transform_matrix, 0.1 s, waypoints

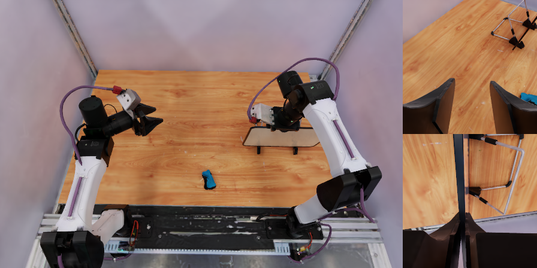R 289 -249 226, 17 16 -97, 98 -1 18, 5. L 294 179 300, 57 -81 -12, -82 -58 0, 44. Camera -169 29 956, 51 0 -86, 1 -100 0
right matrix: -0.021 0.984 0.175 0.289 0.988 -0.007 0.157 -0.249 0.155 0.176 -0.972 0.226; gripper: 0.005
left matrix: 0.063 -0.818 0.572 0.294 -0.098 -0.576 -0.812 0.179 0.993 -0.005 -0.116 0.300; gripper: 0.044

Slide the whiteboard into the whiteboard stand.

right matrix: -0.012 0.988 0.157 0.289 0.988 -0.012 0.151 -0.250 0.151 0.157 -0.976 0.216; gripper: 0.000
left matrix: 0.061 -0.819 0.570 0.293 -0.094 -0.573 -0.814 0.178 0.994 -0.004 -0.112 0.301; gripper: 0.045
